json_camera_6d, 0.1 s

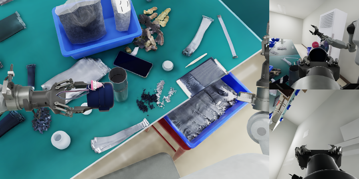R 375 -194 679, 6 -99 -9, -64 3 -77, 89. L -129 21 781, 99 -5 12, 10 87 -49, 73. Camera 1064, 0 -38 -92
{"right": {"position": [0.375, -0.194, 0.679], "rotation": [-0.770, -0.106, 0.629, -0.635, 0.034, -0.771], "gripper": 0.089}, "left": {"position": [-0.129, 0.021, 0.781], "rotation": [0.078, -0.497, -0.864, 0.099, 0.867, -0.489], "gripper": 0.073}}

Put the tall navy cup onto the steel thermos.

{"right": {"position": [0.314, -0.208, 0.658], "rotation": [-0.668, -0.032, 0.743, -0.720, 0.277, -0.636], "gripper": 0.089}, "left": {"position": [-0.097, -0.022, 0.760], "rotation": [-0.202, -0.555, -0.807, 0.196, 0.784, -0.589], "gripper": 0.032}}
